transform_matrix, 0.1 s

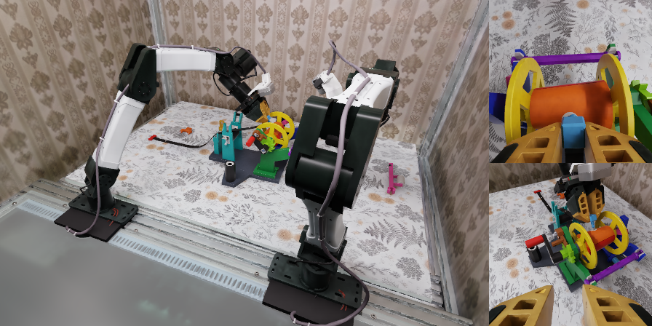R 267 -202 271, 41 79 -45, 89 -46 1, 21. L 401 -45 180, 0 -74 -67, -100 0 -1, 15. Camera -405 -304 598, 76 31 -58, 38 -92 0
right matrix: 0.201 0.889 0.411 0.267 0.403 -0.457 0.793 -0.202 0.893 0.006 -0.450 0.271; gripper: 0.021
left matrix: -0.004 -1.000 0.003 0.401 -0.670 0.000 -0.743 -0.045 0.743 -0.005 -0.670 0.180; gripper: 0.015

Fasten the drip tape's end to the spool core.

right matrix: 0.201 0.890 0.410 0.266 0.403 -0.456 0.793 -0.202 0.893 0.006 -0.450 0.271; gripper: 0.022
left matrix: -0.009 -1.000 0.007 0.401 -0.642 0.000 -0.767 -0.045 0.767 -0.011 -0.642 0.187; gripper: 0.000
